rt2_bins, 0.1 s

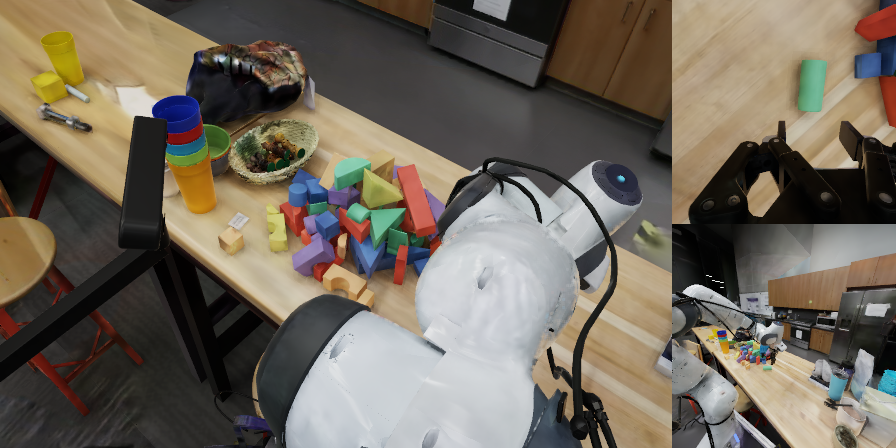R 407 -14 112, 11 26 -96, 77 58 25, 58. Camera -209 -19 875, 60 31 -73, 46 -89 1

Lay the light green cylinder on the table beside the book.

0 128 128 128 128 128 127 88
